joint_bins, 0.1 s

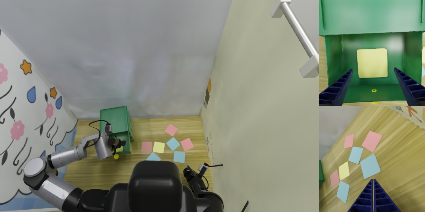R joints 42 -31 20 -144 6 40 -22, 233 -206 101, 74 9 -67, -38 -76 -52, 4. L joints -53 81 -50 -134 65 82 10, 339 256 204, 32 6 -94, 19 -98 0, 89. Camera 38 -48 1266, 48 3 -88, 2 -100 -2

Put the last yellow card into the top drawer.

128 128 128 128 128 128 128 8 117 117 129 130 133 137 138 219
